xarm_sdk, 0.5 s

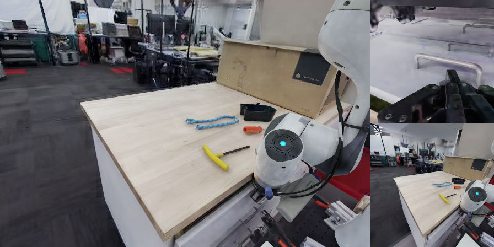R 273 45 -95, 14 -48 -87, 5 88 -48, 0. Camera 108 563 397, 68 -55 -48, -59 -80 9
arm.set_servo_cartesian([272.7, 44.9, -94.8, -151.0, 8.6, -178.3])
arm.set_gripper_position(0)

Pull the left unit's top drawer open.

arm.set_servo_cartesian([273.3, 44.9, -109.8, -151.1, 8.5, -178.4])
